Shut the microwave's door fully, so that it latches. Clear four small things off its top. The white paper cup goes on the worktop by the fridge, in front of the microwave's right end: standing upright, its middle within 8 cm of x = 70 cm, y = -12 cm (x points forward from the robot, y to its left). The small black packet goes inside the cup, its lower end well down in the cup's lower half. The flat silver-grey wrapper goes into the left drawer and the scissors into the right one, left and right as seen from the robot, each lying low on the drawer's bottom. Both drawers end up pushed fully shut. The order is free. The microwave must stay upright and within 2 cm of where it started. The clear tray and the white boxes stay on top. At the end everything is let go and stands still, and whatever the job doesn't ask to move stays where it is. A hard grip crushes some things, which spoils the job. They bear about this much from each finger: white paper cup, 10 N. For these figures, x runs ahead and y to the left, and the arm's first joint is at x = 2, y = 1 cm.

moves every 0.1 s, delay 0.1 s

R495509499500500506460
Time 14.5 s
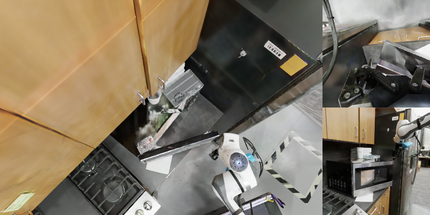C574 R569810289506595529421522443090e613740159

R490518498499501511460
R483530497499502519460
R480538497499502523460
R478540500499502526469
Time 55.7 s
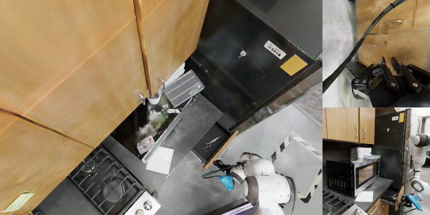C574 R581928277444572541447431549024e607766239

R461498535509502508500
R461498535509503508500
R467498530508503507500
R465498532509503507500
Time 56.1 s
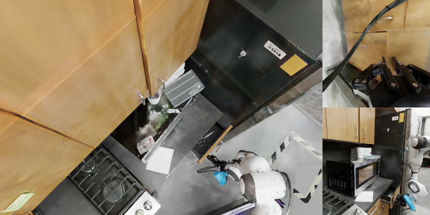C574 R571928286440564548453423544024e605770242

R463497534509503508500
R467497530508502507500
R464497532509502508500
R464497532509503507500
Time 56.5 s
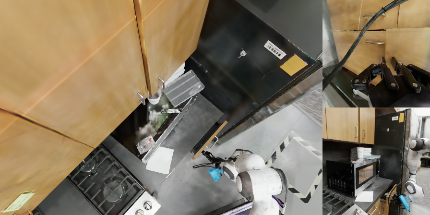C574 R563928294437557554459418538024e603775245

R467497530508503507500
R469498527506502506500
R472497524505501505500
R477497520504501504500
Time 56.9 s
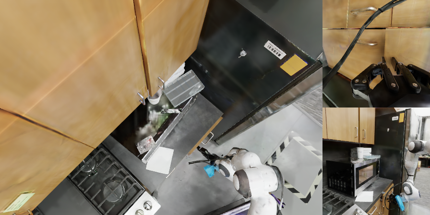C574 R555928301436550558463413534024e601778247

R480496517502501503500
R483496514
R485496512
R486496510
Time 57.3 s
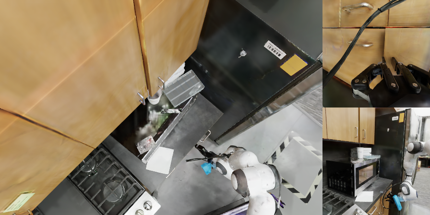C574 R552928305435547559465412531024e600780248

R487497509
R488498508
R488498508
R488499507
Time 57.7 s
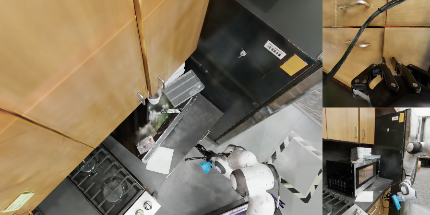C574 R550927307435547560465412531024e599781248

R488499507
R490499506
R491499505
R493499503
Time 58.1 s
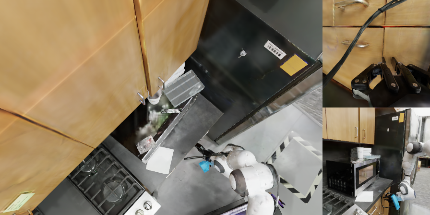C574 R548927308435546560465411530024e598781248

R493499502
R494499502
R494499502
R494499502
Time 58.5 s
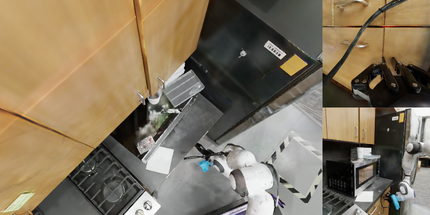C574 R548927308435547560465411530024e598781248

R496499501
R496498501
R496498501
R496498501
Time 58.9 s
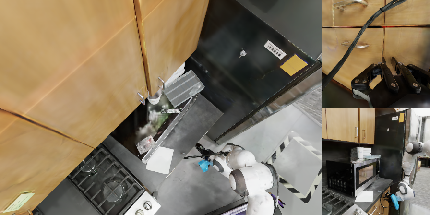C574 R548928308435547560465412532024e598781248

R496497501
R496497501
R496497501
R496497501
R496497501
R496497501
R503492489499499501512
R510486477499497502512
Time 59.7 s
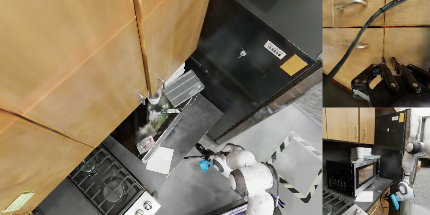C574 R548928308435548560465412532027e598781248

R510485478499497502509
R514479468499495503500
R518476460499494504500
R512475452498492505500
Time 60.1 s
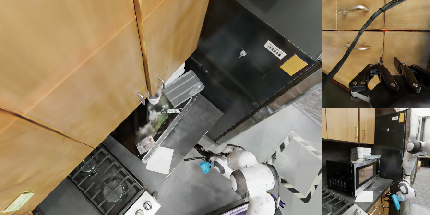C574 R549926303433548557464412532036e599779247

R506475447498491506500
R494477447497490506500
R484479447497489507500
R484482457498491506500
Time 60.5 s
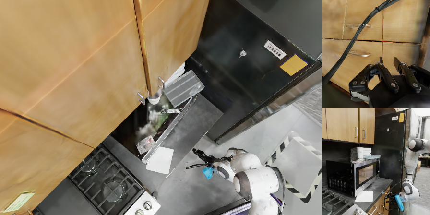C574 R547922291426546549465412531036e601775245

R480484458498491506500
R476484457498490507500
R473484454497488507500
R471484451497488507500
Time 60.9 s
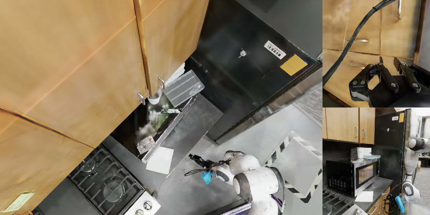C574 R539920282420544542466410529036e599774244

R471484451497488507500
R471484451497488508500
R471484451497488508500
R472485452496488508500
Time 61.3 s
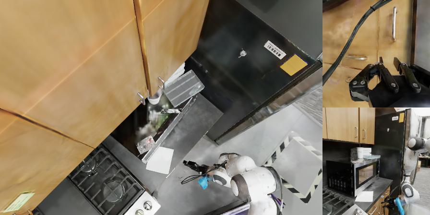C574 R529918270414540531468409527036e596774244

R480487460497490506500
R483489466497492506500
R485491470497493505500
R484493474497494505500
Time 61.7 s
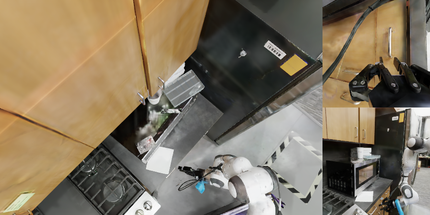C574 R521916262410537523469409526036e593774243

R481495477497494505500
R479498482497496504500
R479501488498497503500
R486502492498498503500
